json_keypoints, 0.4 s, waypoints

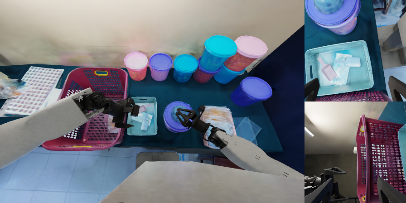R 363 -80 352, 61 79 -5, -3 -4 -100, 59. L 332 155 380, 1 -53 -85, -98 15 -10, 90. Base. Head 0 63. Camera 160 59 893, 44 0 -90, 0 -100 0
{"right": {"points": [289.9, -174.5, 357.9, 364.2, -77.9, 391.1, 361.9, -81.4, 312.1]}, "left": {"points": [331.2, 218.8, 481.5, 278.5, 162.7, 374.3, 386.3, 146.7, 385.7]}, "base": [0.0, 0.0, 0.000], "head": [0.001, 1.103]}

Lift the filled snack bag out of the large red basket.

{"right": {"points": [279.3, -159.1, 351.9, 355.9, -66.5, 391.5, 355.5, -66.6, 311.4]}, "left": {"points": [357.9, 312.6, 493.6, 310.2, 292.3, 372.2, 404.7, 240.2, 393.6]}, "base": [0.0, 0.0, -0.001]}
